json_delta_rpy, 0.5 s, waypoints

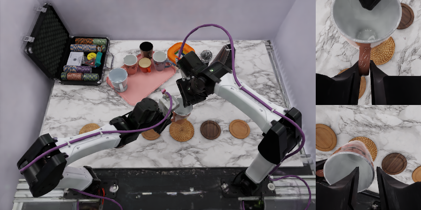R 289 -77 170, 35 18 -92, 37 -93 -4, 30. L 237 2 124, 51 -70 -50, -81 -59 0, 15. Camera -165 47 947, 49 -1 -87, -1 -100 0

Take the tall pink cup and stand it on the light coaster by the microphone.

{"right": {"position": {"x": -0.1, "y": -4.2, "z": -15.0}, "rotation": {"roll": -0.9, "pitch": 2.3, "yaw": -0.2}}, "left": {"position": {"x": -0.3, "y": 0.5, "z": -0.7}, "rotation": {"roll": 0.2, "pitch": 0.1, "yaw": 0.0}, "grip": 0.00}}
